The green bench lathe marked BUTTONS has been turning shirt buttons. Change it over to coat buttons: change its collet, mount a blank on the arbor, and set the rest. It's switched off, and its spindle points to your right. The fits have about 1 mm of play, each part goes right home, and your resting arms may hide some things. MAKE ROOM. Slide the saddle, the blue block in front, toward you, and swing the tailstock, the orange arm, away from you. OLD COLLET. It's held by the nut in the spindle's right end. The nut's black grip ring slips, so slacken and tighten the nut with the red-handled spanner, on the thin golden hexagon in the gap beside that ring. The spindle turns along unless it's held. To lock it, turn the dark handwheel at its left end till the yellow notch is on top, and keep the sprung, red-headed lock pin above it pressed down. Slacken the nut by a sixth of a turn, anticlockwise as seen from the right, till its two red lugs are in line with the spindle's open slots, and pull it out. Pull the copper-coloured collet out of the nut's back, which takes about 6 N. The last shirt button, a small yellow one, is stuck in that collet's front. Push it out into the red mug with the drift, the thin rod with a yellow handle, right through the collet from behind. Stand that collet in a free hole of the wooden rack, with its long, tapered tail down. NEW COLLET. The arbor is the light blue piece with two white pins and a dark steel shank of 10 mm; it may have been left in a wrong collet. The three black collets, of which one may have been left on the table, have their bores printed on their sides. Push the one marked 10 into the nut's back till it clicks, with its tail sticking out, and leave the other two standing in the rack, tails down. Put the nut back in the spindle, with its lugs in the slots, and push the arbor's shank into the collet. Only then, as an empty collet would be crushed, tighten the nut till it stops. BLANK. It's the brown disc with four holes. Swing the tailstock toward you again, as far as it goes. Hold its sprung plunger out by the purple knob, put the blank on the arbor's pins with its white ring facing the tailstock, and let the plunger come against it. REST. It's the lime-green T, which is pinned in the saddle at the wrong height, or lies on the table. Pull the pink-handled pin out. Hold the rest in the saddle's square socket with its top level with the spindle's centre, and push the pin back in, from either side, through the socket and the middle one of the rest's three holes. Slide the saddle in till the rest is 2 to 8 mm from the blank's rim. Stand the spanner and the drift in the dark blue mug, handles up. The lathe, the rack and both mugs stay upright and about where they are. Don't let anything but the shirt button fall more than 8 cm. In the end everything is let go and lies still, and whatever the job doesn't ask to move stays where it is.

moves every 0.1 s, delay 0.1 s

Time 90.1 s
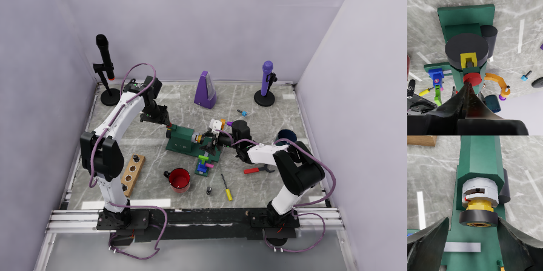C560 R501716370408528527524487596065 L464703379513598512523485596000

R498499506 L498507501
R500499503 L498507501
L498507501
L498507501
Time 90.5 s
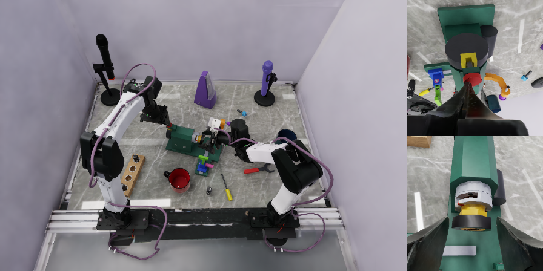C560 R500716372408528529526486596065 L464703379513598512523485596000

L498507501
R500500500500499501460 L498507501
R500500500500499500460 L498507501
R503501499500499500460 L498507501
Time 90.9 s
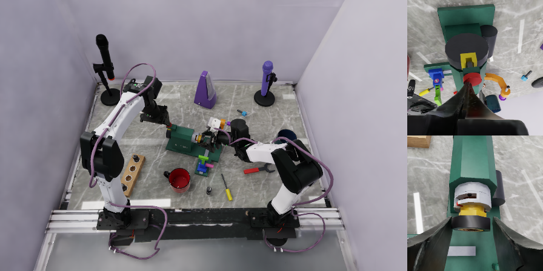C560 R500716372408527529526486596050 L464703379513598512523485596000

R506501498500500500460 L498507501
R509500497500500500460 L498507501
R512501496500499500460 L498507501
R517501494 L498507501
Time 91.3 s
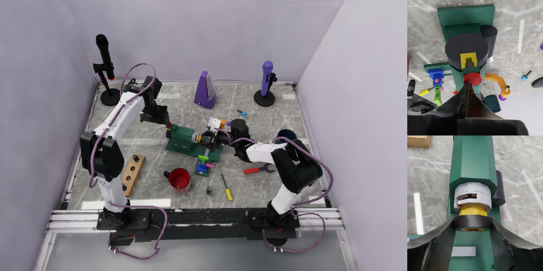C560 R500716372408527529526486596046 L464703379513598512523485596000

R522501492 L498507501
R526501490 L498507501
R527501490 L498507501
R524499490 L498507501
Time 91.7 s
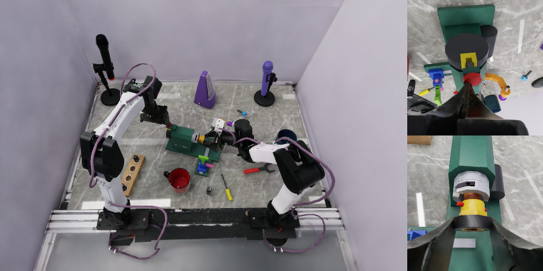C560 R505717371408527528526488596046 L464703379513598512523485596000

R517498490 L498507501
R514498489 L498507501
R513498489 L498507501
R514498488 L498507501
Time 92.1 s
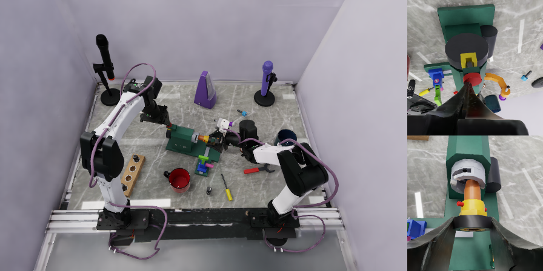C560 R509716371408527529527488595046 L464703379513598512523485596000

R515498488 L498507501
R515499487 L498507501
R512500487 L498507501
R509500487501497500490 L498507501
